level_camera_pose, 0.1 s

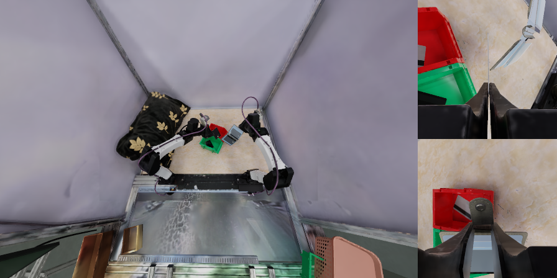R 216 725 511, -3 62 78, 80 49 -35, 20. L 5 755 465, 83 39 39, 55 -52 -65, 1. Camera 972, -3 87 49, 100 4 0
R554681378497562578580549465020 L501689366583539539555448435001

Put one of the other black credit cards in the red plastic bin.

R554681378497562578580549465000 L501695372580552529553459426000
